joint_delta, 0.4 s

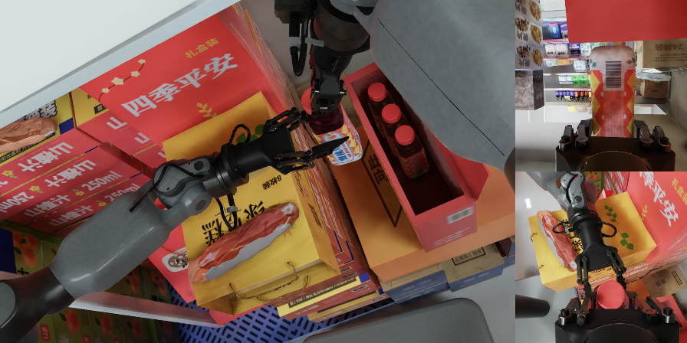R joints 103 69 -136 88 96 -22 -70, 471 -132 216, 10 40 -91, 97 -24 1, 39. L joints 148 52 -98 -94 93 21 -32, 471 -143 127, 1 -100 0, 100 1 1, 56. Camera 76 -224 890, 42 26 -87, -20 -91 -36

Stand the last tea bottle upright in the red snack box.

R500499501501499499502461 L500500501499500500501527
